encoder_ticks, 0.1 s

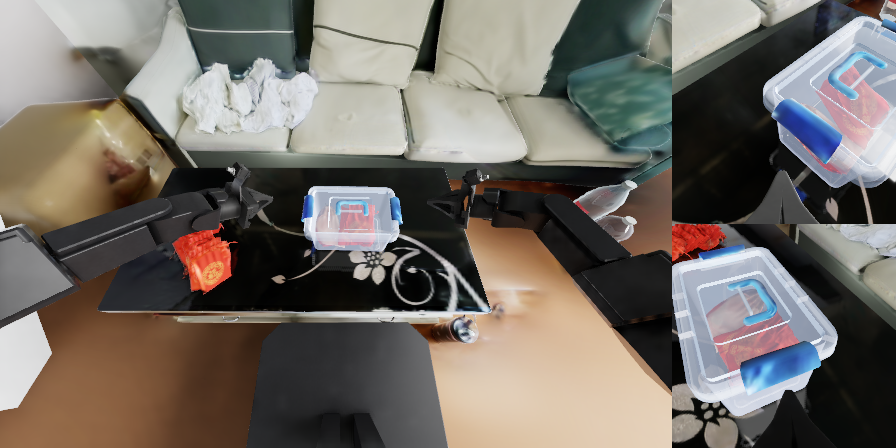R joints -19 40 23 -72 -29 57 6, 554 -226 231, 41 81 -41, 89 -45 1, 0. L joints 35 -55 -66 92 55 -11 -10, 554 207 245, 56 -64 -53, -75 -67 1, 0. Torso joints 140. Base. Camera 217 27 696, 50 1 -86, 0 -100 -1
1829,2507,2309,1229,1720,2697,2120,0,2441,1418,1296,3098,2670,1922,1938,0,140,0,0,2048

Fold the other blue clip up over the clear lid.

1829,2507,2309,1230,1720,2697,2121,0,2441,1414,1296,3098,2670,1922,1938,0,140,0,0,2048
